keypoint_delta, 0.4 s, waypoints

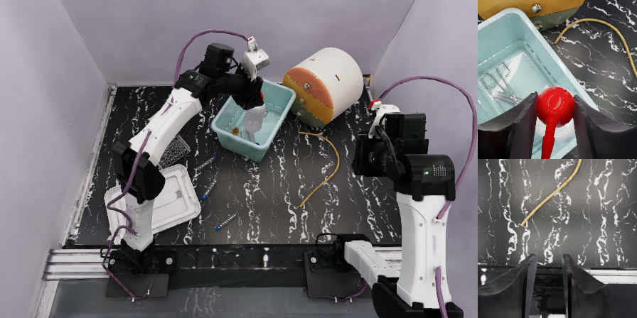R 296 635 357, -1 75 66, 100 1 1, 27. L 50 657 597, 81 47 36, 43 -7 -90, 33. Camera 949, -1 86 50, 100 1 0

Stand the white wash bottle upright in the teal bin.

R500500500496500500505500500 L525573588495484528525478469
